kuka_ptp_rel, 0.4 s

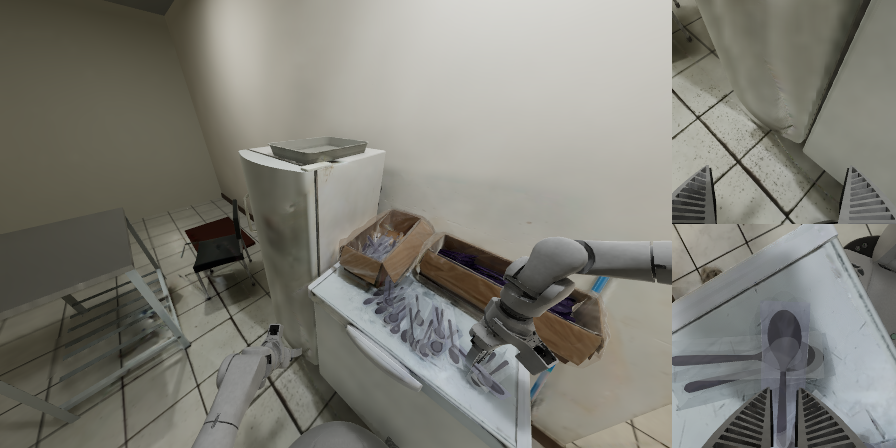R joints 83 -83 -165 -116 -76 57 21, 324 -391 33, 0 0 -100, -33 94 0, 22. L joints 68 -1 0 -103 1 55 0, 445 224 -177, 50 0 -87, 0 -100 0, 119. Base. Camera 58 25 663, 86 -1 -52, 0 -100 1

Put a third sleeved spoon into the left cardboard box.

R: PTP_REL {A1 -3.27, A2 1.73, A3 0.75, A4 0.64, A5 -0.35, A6 -2.85, A7 -0.76}
R: GRIP(23.6)
